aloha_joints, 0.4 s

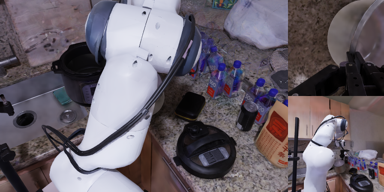R joints 5 25 29 -104 -12 122 -57, 536 322 188, -6 -2 -100, -99 -9 7, 7. Camera -124 -239 921, 51 47 -72, 68 -73 0
[0.081, 0.439, 0.506, -1.817, -0.216, 2.133, -0.986, 0.08]

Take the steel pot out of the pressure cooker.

[0.140, 0.627, 0.449, -1.574, -0.302, 2.128, -0.995, 0.00]
